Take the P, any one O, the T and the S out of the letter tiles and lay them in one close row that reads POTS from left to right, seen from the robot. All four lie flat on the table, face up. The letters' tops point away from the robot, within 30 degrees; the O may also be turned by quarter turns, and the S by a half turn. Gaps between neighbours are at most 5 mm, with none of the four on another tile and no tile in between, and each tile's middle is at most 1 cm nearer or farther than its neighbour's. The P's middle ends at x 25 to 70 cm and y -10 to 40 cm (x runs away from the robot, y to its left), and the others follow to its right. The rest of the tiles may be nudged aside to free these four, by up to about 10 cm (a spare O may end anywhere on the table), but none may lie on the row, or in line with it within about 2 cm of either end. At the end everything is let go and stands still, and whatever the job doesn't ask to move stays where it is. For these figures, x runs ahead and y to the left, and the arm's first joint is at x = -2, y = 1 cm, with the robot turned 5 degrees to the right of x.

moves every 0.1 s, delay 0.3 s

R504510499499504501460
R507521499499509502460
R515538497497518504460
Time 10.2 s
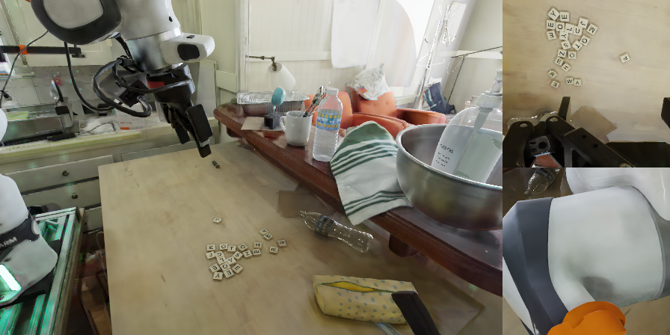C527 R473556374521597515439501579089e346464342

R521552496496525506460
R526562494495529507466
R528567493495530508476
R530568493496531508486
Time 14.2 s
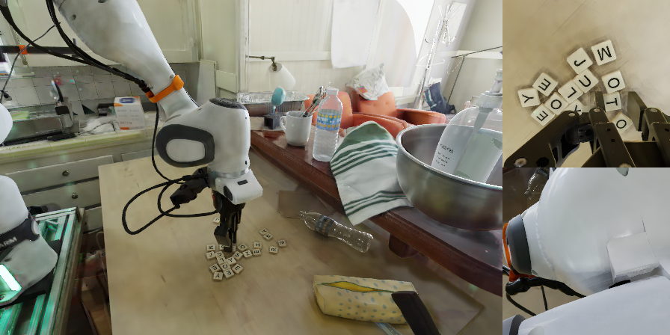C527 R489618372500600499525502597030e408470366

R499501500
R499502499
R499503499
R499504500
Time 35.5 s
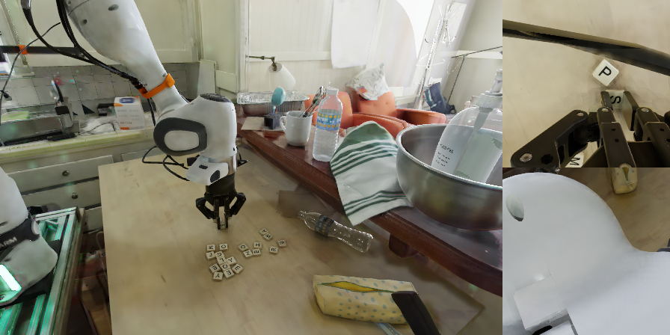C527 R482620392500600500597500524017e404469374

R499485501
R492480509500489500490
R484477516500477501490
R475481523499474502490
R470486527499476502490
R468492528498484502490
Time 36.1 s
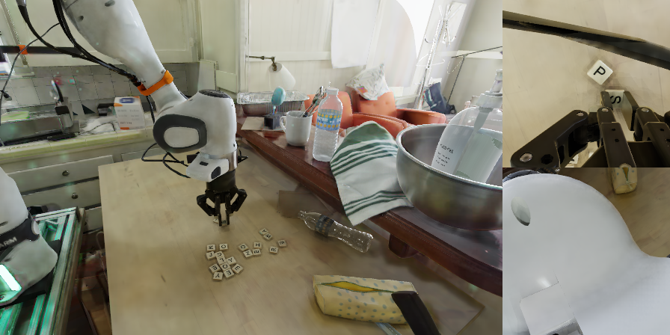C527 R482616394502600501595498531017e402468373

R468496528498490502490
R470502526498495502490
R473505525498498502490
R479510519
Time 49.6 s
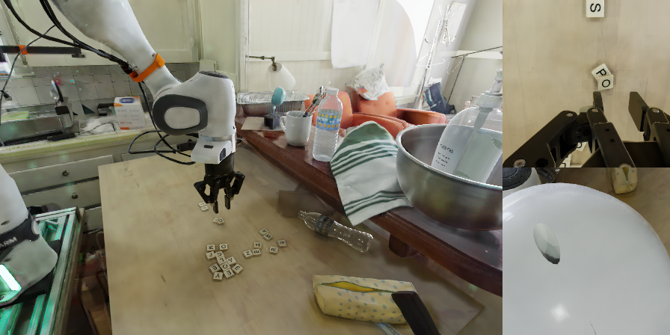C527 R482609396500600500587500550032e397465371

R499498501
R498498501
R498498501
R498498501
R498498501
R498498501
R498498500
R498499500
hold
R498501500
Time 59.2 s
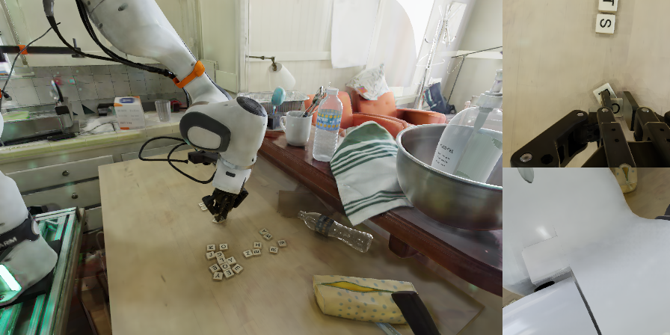C527 R480617400477596516581510557017e409472374

R463490528493505487490
R465492525498504494490
R467495527500503496490
R466498533500502497490
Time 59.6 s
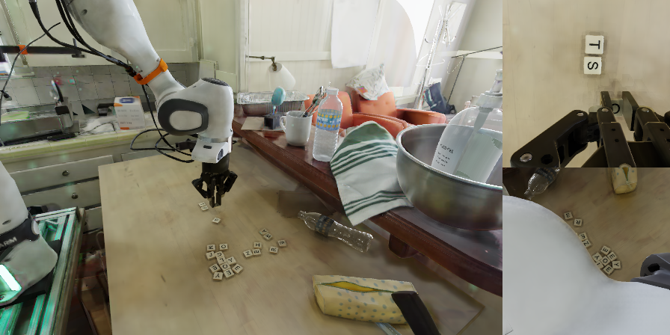C527 R472613412497600500585503552017e398467376

R468503532
R470507529
R481512514
R491516502
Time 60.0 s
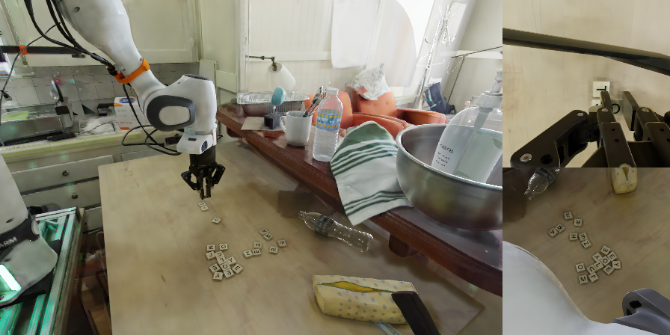C527 R464613422498600500586501552018e394466377

R498517494
R501516492
R501512492
R501508493
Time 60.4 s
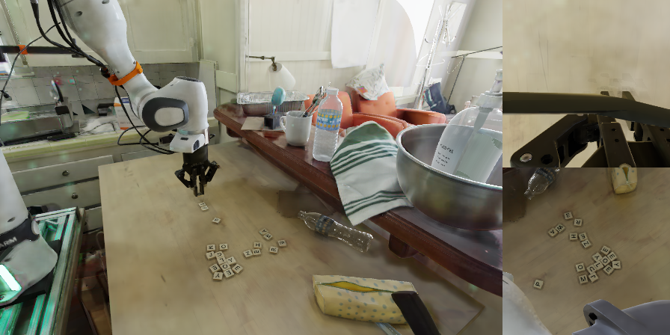C527 R460616426499600500585501552018e394466379

R500504495
R500502496
R499501497
R499501497
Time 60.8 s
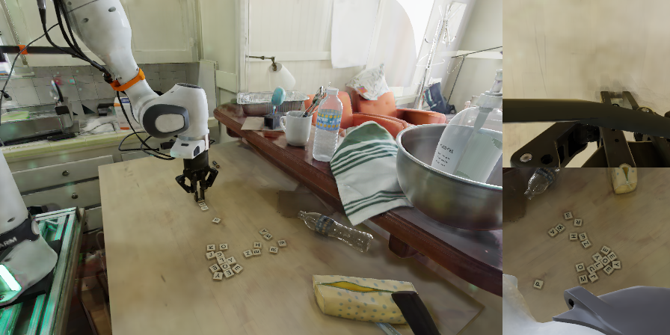C527 R460619425499600499586501551018e396467381

R499501497
R498500498
R498500499
R498499500
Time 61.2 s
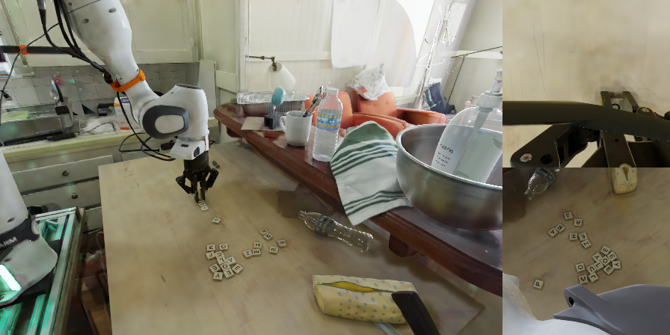C527 R461620424500600500586500551018e396468381

R498499500
R498499500500501501515
R498498500500501501515
R498498500500500501515
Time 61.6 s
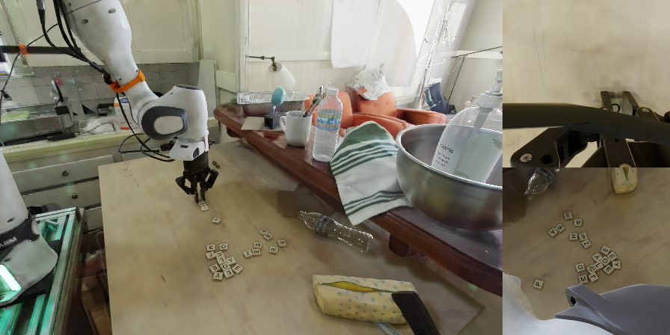C527 R461620424500600500586500551018e396468381

R498498500500500501506
R499491500
R500485500
R507480489500494500500
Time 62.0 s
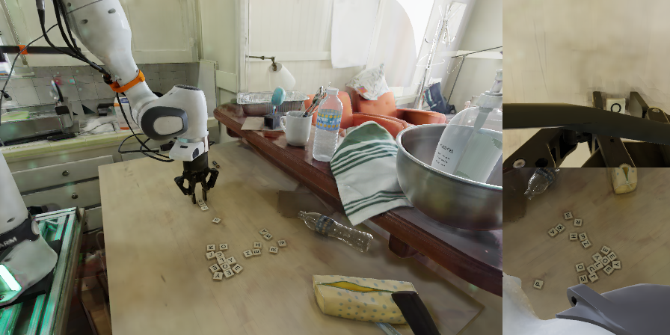C527 R460620424500600500587500550033e396467381

R513476478499488501500
R522479463499478501500
R528483453498470501500
R532490448498465500500
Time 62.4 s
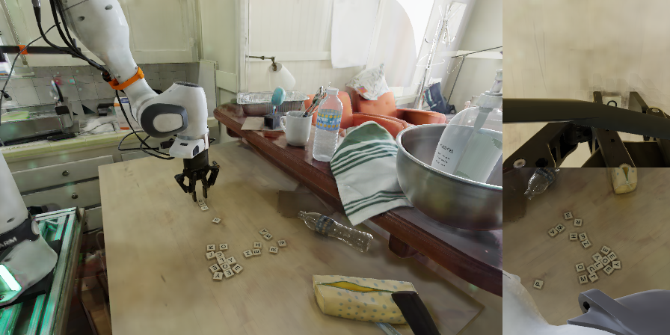C527 R462617423500600501585499552032e395466378

R533495447498463500500
R529501455498464501500
R526505462498466501500
R520510476498473501500
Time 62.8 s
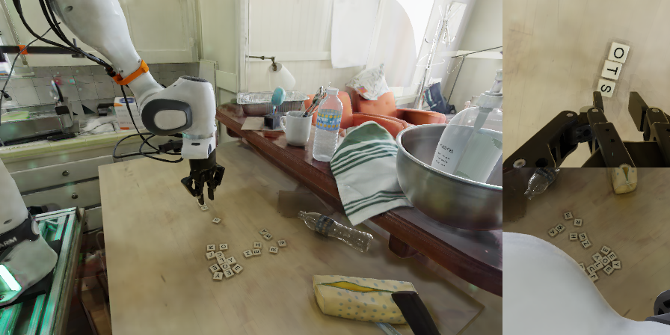C527 R470613409501600502567498575032e395465373

R515516486498479501500
R511518495499487501500
R510519500499492501500
R511516502499495500500
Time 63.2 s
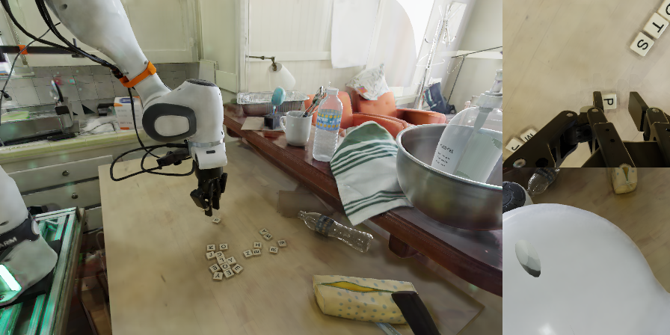C527 R474614399501600501544499590032e397466372

R512513502499496500500
R512509502500497499500
R512507502500497499500
R511505502
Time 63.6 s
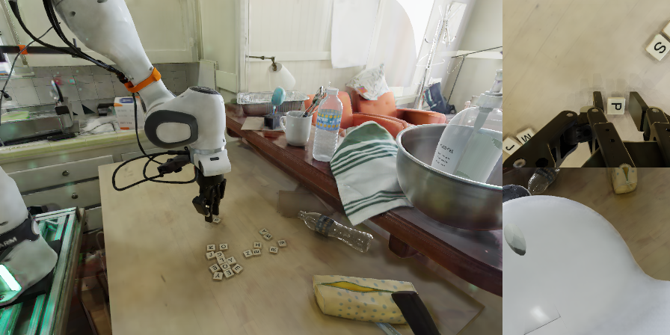C527 R474618399499600500540500592032e399467373

R511504501
R511504502
R511504501
R509504501
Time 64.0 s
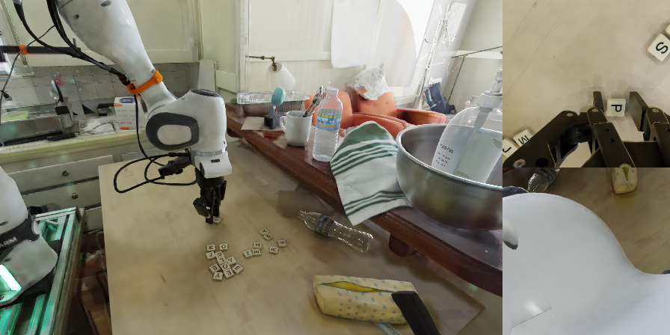C527 R474618399499600500539500592032e401467374

R506504501
R503503500
hold
hold
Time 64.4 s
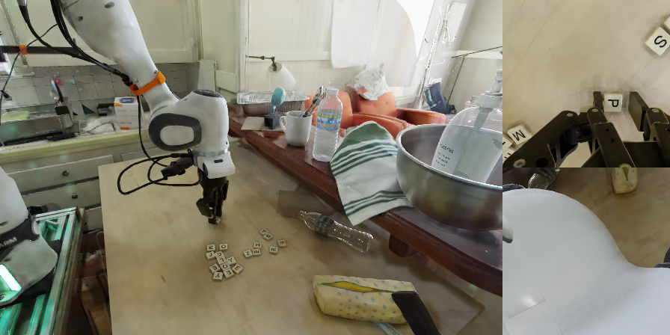C527 R477619399500600500537500593032e402468374

R499498500
R499498500
R499498500
R499498500
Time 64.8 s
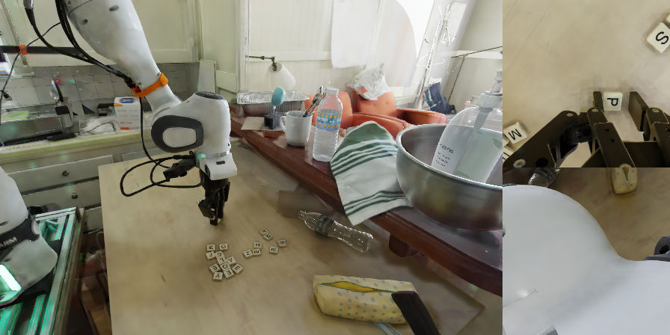C527 R477620399500600500537500593032e403469375

R499498500
R499498500
R499498500
R499498500
R499498500
R499498500
R498499500
R498499499
R498500499
R498500499
R497501499500500501468
R497502499500500501468
R498502499500500501472
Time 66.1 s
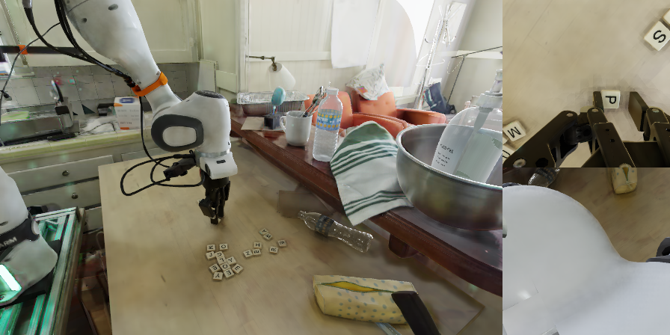C527 R478619399500600500537500593032e402469375

R498501499500500500482
R498501499500500500483
R498501499500500500483
R498494500
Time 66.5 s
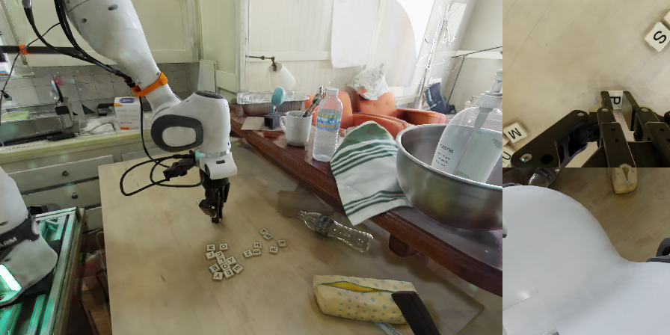C527 R477620399500600500537500593017e402468375

R498486500
R492480511500511500490
R485476520499523501490
R475479532499541501490
R471483538498550501490
R475489530498541501490
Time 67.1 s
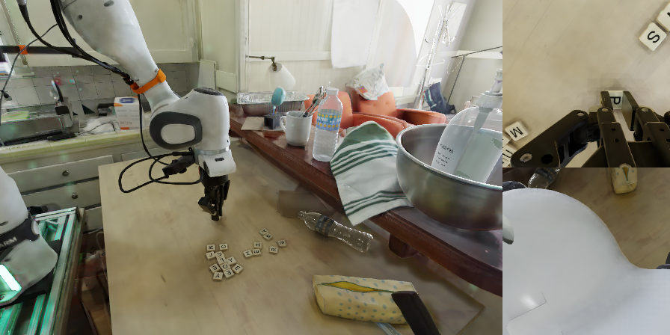C527 R477616401500600501545498589017e400467374

R474493530498534501490
R474496531498528501490
R471498536498520501490
R469500541498512501490
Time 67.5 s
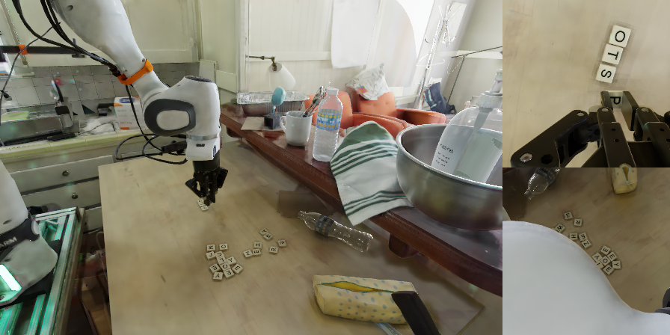C527 R469612413500600502577498564017e394465374

R471505538498506500490
R475509533498503500490
R487514517498502500490
R498518505498502499490
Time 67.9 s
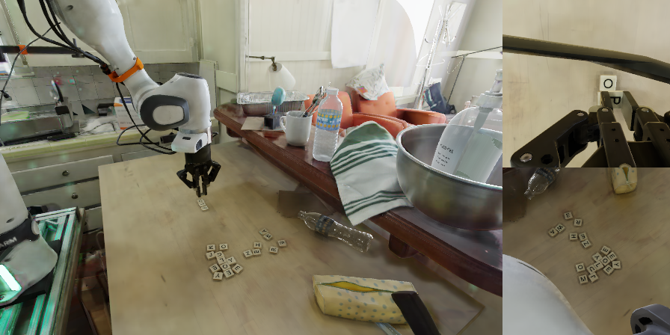C527 R461612424499600502585499552017e392465376

R505519498498503499490
R508519496498503498490
R508516497499503498490
R508513498
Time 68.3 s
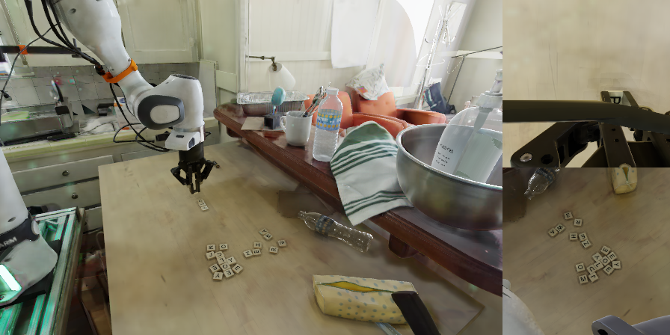C527 R456614428498600501585501552017e392465378

R507509499
R506507500
R506505501
R506505501
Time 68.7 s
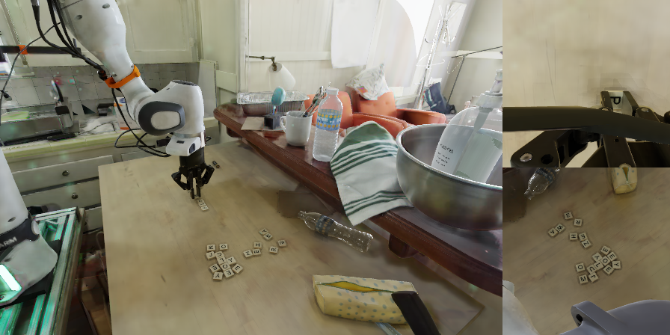C527 R457618427499600500586501551017e394466380

R505505501
R505505501
R505504501
R504503501
R503502501
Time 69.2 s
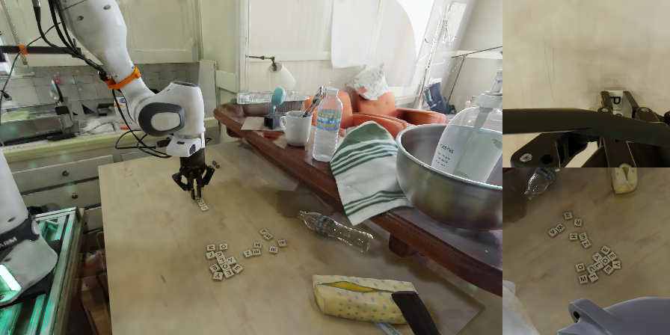C527 R458618426500600501586500551017e394467380

R503500502
R503499502
R502499501
hold
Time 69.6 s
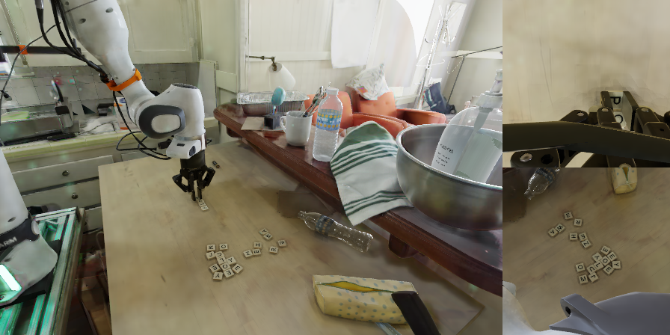C527 R458619426500600501587500549017e395467381

hold
hold
hold
R499500500499499501514
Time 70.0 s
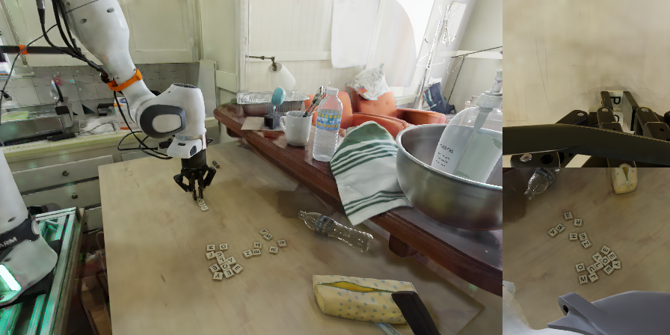C527 R459619427500600501587499549017e395467381

R499500500499500501512
R499500500500500501512
R499499499
R499492499
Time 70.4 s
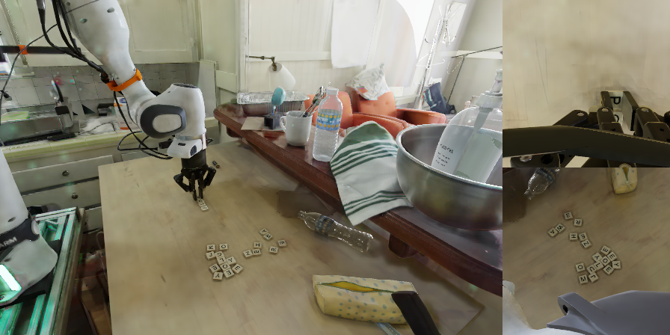C527 R459619427501600500587499550026e395467381

R499486499
R499475500
R498466500
R497460499500500500540
